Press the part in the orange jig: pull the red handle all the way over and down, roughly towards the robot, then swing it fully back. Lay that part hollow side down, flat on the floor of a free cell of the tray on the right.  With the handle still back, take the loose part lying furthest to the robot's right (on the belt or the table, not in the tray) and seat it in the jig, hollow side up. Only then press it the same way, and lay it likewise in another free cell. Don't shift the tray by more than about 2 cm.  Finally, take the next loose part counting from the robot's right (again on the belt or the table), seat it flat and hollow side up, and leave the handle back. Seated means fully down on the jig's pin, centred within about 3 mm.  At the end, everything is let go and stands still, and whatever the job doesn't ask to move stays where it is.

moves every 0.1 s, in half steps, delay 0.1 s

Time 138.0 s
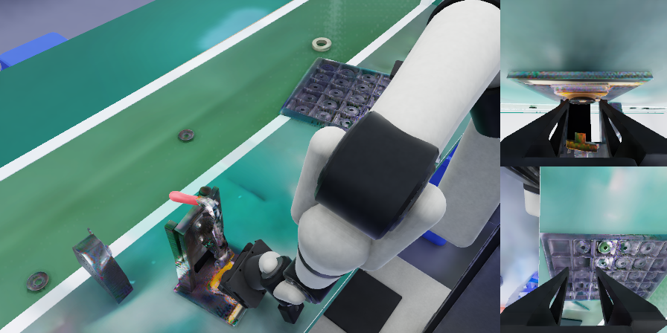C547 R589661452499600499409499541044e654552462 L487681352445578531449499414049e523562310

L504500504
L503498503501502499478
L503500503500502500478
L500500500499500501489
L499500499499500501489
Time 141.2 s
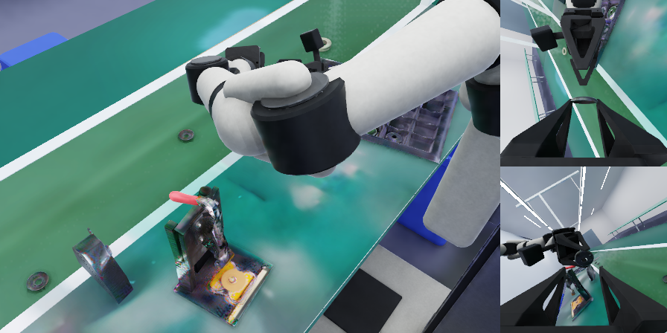C547 R510629438416465458445558560055e629607470 L503629437531563571503574433039e511563327

R496500504 L504500501
R499500504 L504500501
R499500504 L504500501
R499502504 L504500501
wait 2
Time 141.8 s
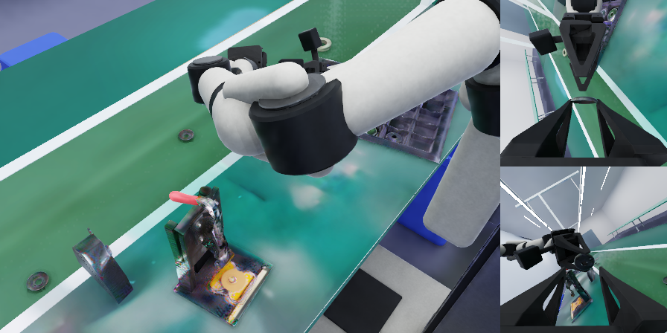C547 R510629438416465458445558561055e628607469 L503629437531563571503574433039e511563328

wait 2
R483498494
R469496486
R466488480
R473484482
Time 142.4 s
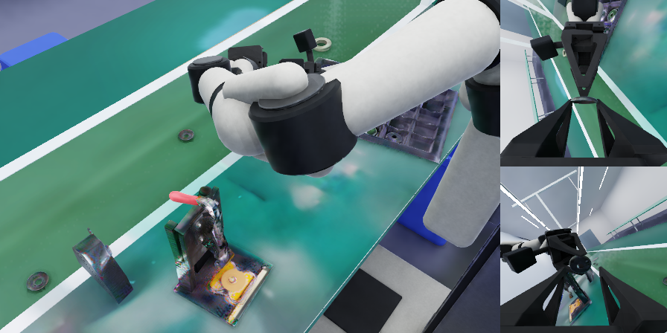C547 R505629436416465459446558561055e626608469 L503629437531563571503574433039e511564328

R484490490501500501495
R493494493501500501495
R497498497501500501476
R499498499501498501479
